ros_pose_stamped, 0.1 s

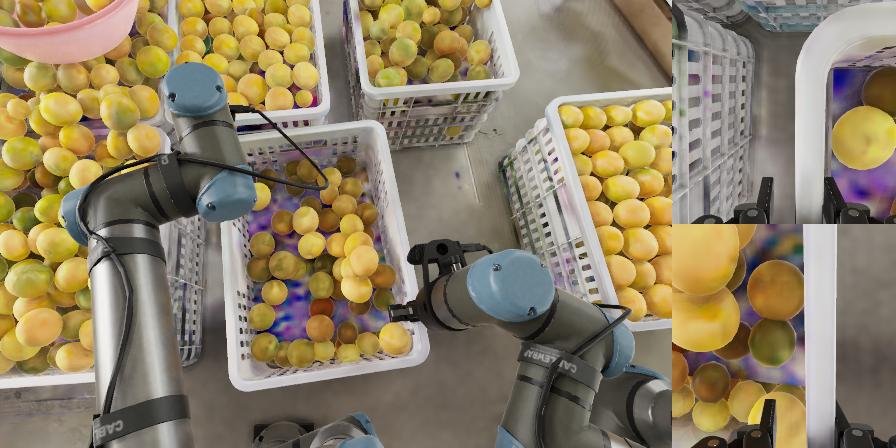R 296 48 260, -2 16 -99, 11 -98 -17, 35. L 547 413 260, -1 17 -99, 12 -98 -17, 35. Camera 256 190 958, 29 -1 -96, -2 -100 1
right_pose: {position: {x: 0.2965, y: 0.0476, z: 0.2599}, orientation: {x: -0.995, y: -0.055, z: 0.006, w: 0.083}}
right_gripper: {position: 0.0347}
left_pose: {position: {x: 0.5472, y: 0.4127, z: 0.2603}, orientation: {x: -0.995, y: -0.061, z: 0.001, w: 0.084}}
left_gripper: {position: 0.0348}

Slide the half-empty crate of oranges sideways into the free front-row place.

right_pose: {position: {x: 0.2958, y: 0.0632, z: 0.2685}, orientation: {x: -0.994, y: -0.057, z: 0.004, w: 0.088}}
right_gripper: {position: 0.0344}
left_pose: {position: {x: 0.5492, y: 0.4238, z: 0.2684}, orientation: {x: -0.995, y: -0.060, z: 0.000, w: 0.085}}
left_gripper: {position: 0.0344}
